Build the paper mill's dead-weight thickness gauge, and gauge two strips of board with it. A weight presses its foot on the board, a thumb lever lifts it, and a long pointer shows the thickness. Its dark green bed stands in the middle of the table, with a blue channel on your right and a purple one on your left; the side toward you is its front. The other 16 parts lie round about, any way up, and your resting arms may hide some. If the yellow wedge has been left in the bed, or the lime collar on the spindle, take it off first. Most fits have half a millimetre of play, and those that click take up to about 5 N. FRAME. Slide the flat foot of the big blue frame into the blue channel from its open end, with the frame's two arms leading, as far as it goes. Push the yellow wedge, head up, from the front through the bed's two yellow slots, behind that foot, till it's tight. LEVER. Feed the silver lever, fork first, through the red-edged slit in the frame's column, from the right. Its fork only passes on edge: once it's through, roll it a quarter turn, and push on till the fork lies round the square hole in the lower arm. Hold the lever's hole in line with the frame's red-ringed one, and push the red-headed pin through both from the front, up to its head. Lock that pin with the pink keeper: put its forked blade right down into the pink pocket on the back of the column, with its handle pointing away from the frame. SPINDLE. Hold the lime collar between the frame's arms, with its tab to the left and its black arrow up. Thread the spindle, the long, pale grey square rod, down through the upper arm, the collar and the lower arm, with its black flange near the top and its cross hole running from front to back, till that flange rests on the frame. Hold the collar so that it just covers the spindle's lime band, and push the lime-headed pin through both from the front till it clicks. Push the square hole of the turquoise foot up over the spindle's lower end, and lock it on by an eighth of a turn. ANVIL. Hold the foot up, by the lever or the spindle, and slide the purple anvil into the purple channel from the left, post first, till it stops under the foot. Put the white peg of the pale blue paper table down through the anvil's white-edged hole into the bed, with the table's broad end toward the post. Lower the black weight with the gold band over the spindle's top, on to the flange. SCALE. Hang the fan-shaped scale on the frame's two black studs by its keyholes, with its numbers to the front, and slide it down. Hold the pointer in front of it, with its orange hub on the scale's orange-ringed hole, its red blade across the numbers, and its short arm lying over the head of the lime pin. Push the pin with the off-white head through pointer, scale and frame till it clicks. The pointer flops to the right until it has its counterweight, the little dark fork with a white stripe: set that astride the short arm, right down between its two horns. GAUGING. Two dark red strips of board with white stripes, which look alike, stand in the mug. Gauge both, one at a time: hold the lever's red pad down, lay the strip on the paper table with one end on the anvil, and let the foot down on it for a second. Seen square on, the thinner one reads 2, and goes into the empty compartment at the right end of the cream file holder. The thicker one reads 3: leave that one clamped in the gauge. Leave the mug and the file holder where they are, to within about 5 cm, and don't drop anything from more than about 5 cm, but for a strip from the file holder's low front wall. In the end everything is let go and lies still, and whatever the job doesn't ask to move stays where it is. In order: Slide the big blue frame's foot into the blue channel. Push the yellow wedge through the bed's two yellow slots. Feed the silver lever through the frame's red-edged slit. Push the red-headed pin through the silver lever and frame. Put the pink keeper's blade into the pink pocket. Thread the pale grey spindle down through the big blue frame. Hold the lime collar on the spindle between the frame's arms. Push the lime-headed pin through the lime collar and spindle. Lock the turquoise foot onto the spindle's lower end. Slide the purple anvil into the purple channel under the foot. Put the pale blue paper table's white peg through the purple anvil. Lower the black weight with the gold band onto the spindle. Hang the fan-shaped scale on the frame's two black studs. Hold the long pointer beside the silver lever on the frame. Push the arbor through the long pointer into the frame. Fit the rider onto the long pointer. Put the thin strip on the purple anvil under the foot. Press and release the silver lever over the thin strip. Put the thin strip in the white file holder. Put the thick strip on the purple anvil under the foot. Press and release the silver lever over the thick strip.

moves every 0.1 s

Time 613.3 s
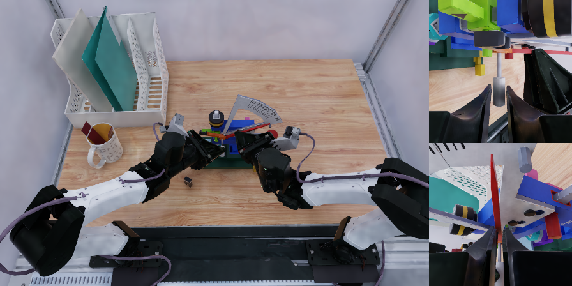C558 R517690377481516597549587495006 L506694371561537570552415501013

hold
L500500503
L500500506
L500500508
L501500508
L501500504
